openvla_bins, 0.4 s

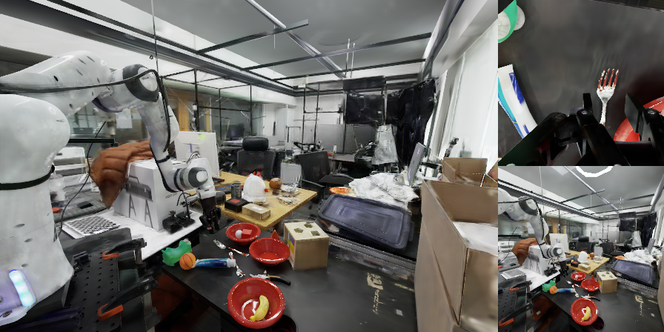R -166 304 951, 18 98 7, 46 -15 88, 38. Camera 574, 0 -98 -20

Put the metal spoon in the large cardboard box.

134 128 131 129 128 128 108
